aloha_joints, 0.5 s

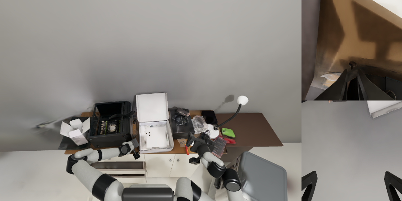R joints 37 66 126 -141 15 -50 -74, 283 -253 436, 93 2 -37, 10 94 31, 89. L joints -70 53 -99 -111 -51 16 -43, 420 159 31, 49 4 -87, -43 88 -20, 13. Camera -73 -32 1127, 66 4 -75, 2 -100 -3
[-1.223, 0.926, -1.724, -1.943, -0.885, 0.286, -0.744, 0.14, 0.646, 1.150, 2.205, -2.462, 0.266, -0.872, -1.298, 0.99]

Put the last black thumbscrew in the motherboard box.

[-1.218, 0.919, -1.721, -1.932, -0.887, 0.289, -0.732, 0.14, 0.646, 1.150, 2.205, -2.462, 0.266, -0.872, -1.298, 0.99]
